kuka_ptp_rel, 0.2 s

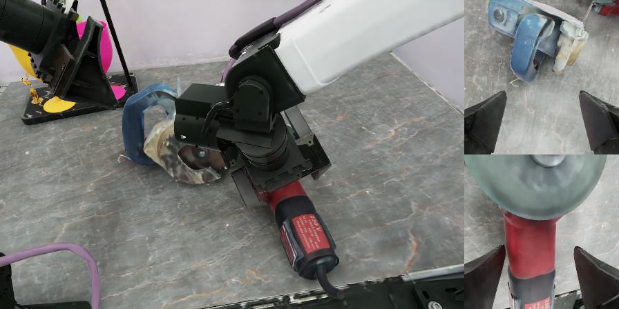R joints 65 104 67 -54 36 50, 189 -67 63, 53 -24 -81, 17 -91 38, 79. L joints -5 70 63 -51 37 44, 277 202 210, 38 -64 -67, -86 -51 0, 87. Camera -144 24 441, 73 -2 -68, -6 -100 -4

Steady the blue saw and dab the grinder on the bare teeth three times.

R: PTP_REL {A1 1.33, A2 -1.65, A3 2.75, A4 -4.96, A5 -0.28, A6 1.18}
R: GRIP(84.4)
L: GRIP(87.4)
